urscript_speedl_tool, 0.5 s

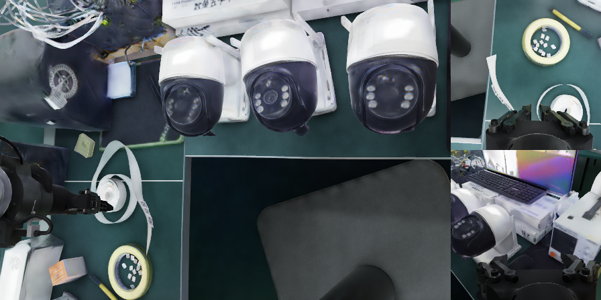R 125 504 129, -52 60 61, 76 1 65, 89. L -587 581 -55, -11 98 -16, -99 -12 -4, 16. Camera 693, -48 87 7, 87 49 0

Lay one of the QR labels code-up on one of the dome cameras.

speedl(in_tool([0.000, 0.000, 0.000, 0.00, 0.00, 0.00]), a=5) # right
rq_move(0) # right
speedl(in_tool([0.013, -0.051, -0.005, -0.09, 0.14, -0.22]), a=5) # left
rq_move(212) # left
